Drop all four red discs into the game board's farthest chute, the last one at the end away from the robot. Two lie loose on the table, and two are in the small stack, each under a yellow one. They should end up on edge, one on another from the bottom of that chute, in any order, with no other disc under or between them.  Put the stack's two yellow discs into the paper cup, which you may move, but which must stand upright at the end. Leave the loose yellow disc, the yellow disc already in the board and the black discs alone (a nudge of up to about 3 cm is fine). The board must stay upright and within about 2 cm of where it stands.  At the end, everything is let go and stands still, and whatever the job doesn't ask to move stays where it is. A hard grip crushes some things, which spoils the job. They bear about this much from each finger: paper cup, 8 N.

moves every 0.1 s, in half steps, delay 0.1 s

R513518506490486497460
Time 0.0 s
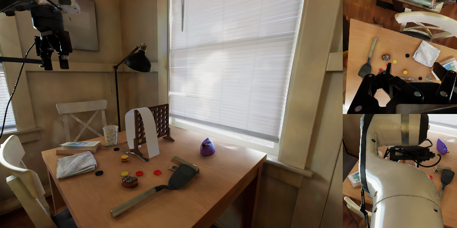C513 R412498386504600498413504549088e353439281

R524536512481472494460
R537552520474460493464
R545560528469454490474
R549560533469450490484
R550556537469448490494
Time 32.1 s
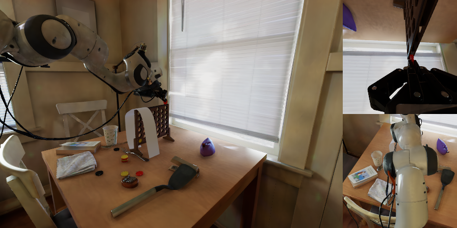C513 R492538512547571553426500567006e408478375

R501514502
hold
R503488501
R502488499
R502488499
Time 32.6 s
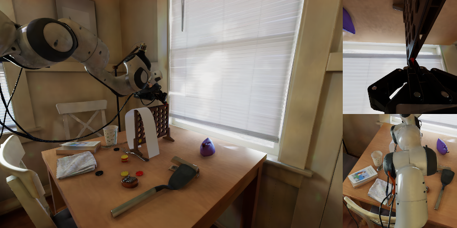C513 R492541512547571553425500567006e408479376

R502488499
R502490499
R502492499
R501494497
R499496498
hold
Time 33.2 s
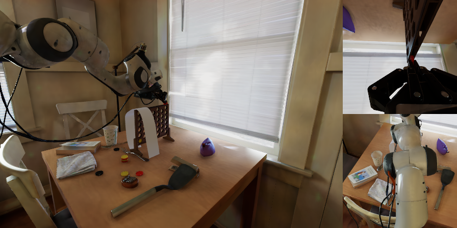C513 R492540512547570553425500567006e408479376

hold
R499502496
R499502496
R499502496
hold
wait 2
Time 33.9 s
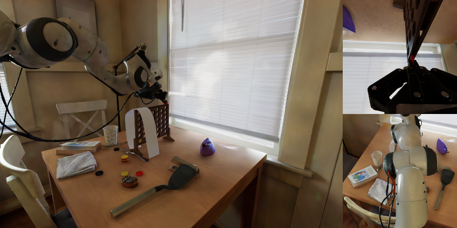C513 R492540512547570553426500567006e408479375

R497502499500502500514
R497502499500502500513
R497502499500502500512
R497500499500500500509
hold
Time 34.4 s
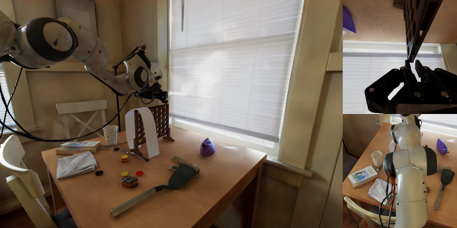C513 R492540512548570553426500567018e408479375

hold
hold
hold
hold
hold
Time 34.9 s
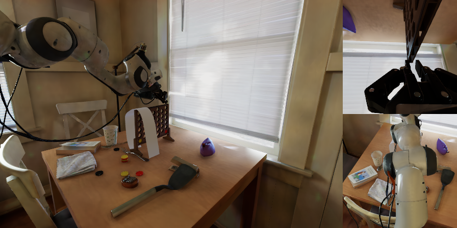C513 R492540512548570553426500567018e408479375

hold
R491470482496498500500
R482438464491496499500
R480442435480488499530
R477458410470480499530
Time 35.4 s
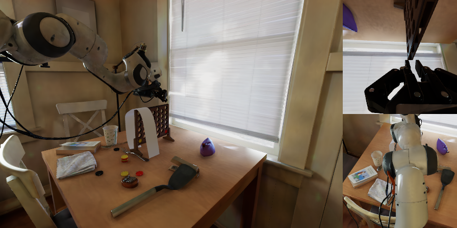C513 R491536510548571552426501567020e407475374

R480480411470480499527
R480502405466476500517
R481516403463472499508
R483518419468474499500
R485516418468474499500
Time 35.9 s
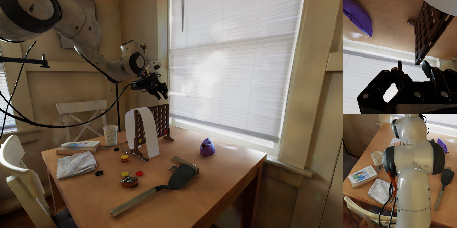C513 R489533494544580542419515557049e405462365

R485514414466472500500
R488510428470476500500
R489508423470474499500
R489510419467472497500
R489508431471474498500
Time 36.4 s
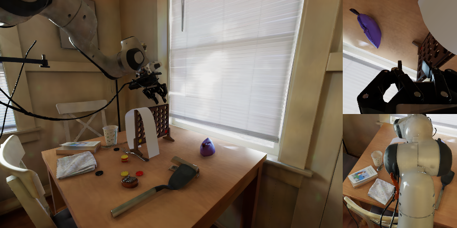C513 R487537479540587530413525543049e404455359

R490512427470474499500
R489514423465472498500
R492510439472476500500
R490514438470474499500
R488518432465470498500
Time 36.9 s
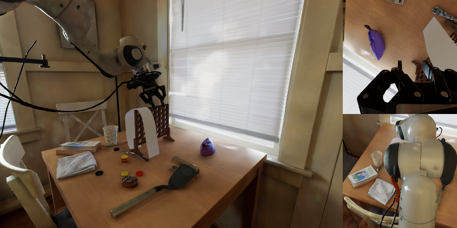C513 R485540464538591516409533525049e402450354

R490514450474474499500
R488518449472474500500
R487524443468470499500
R483532436461468498500
R480538435456466497500
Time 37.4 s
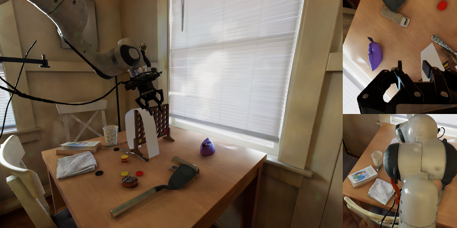C513 R482546451537593501407537504049e401448351

R476544441456464497500
R472548448457464499500
R469552456457464499500
R468556461457464499500
R467562468454464498500
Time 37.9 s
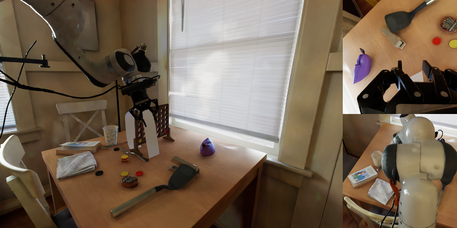C513 R477556436540590482410536476049e400447351

R468570476454466498500
R467578485454466498500
R467584491455466500500
R480562503468474501500
R482564504468474501500
